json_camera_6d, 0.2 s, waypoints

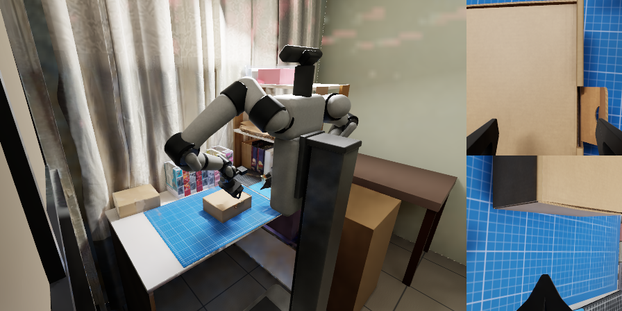R 154 176 1206, -75 55 37, -49 -84 25, 0. L 4 187 1119, 25 64 72, 69 41 -60, 64. Camera 679, 0 -94 -34
{"right": {"position": [0.154, 0.176, 1.206], "rotation": [-0.444, -0.006, -0.896, -0.491, -0.835, 0.249], "gripper": 0.000}, "left": {"position": [0.004, 0.187, 1.119], "rotation": [0.684, -0.647, 0.338, 0.686, 0.410, -0.601], "gripper": 0.064}}

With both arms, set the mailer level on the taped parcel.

{"right": {"position": [0.145, 0.169, 1.208], "rotation": [-0.450, -0.010, -0.893, -0.478, -0.842, 0.250], "gripper": 0.000}, "left": {"position": [0.004, 0.187, 1.119], "rotation": [0.686, -0.645, 0.336, 0.683, 0.413, -0.602], "gripper": 0.065}}
